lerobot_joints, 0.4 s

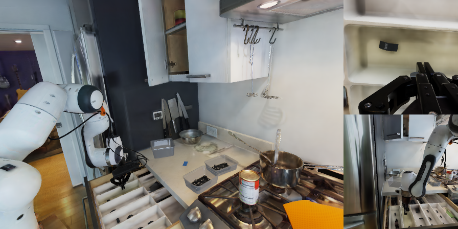R joints 20 47 7 -116 -20 164 -32, 494 277 -98, 2 1 -100, -96 28 -2, 6. Camera 6 -579 580, 75 62 -25, 62 -78 -9
{"j1.pos": 19.7, "j2.pos": 46.6, "j3.pos": 7.1, "j4.pos": -116.4, "j5.pos": -19.6, "j6.pos": 164.3, "j7.pos": -31.8, "grip.pos": 6}

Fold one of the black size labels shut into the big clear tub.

{"j1.pos": 11.3, "j2.pos": 31.7, "j3.pos": 12.0, "j4.pos": -116.9, "j5.pos": -14.3, "j6.pos": 153.9, "j7.pos": -35.0, "grip.pos": 0}
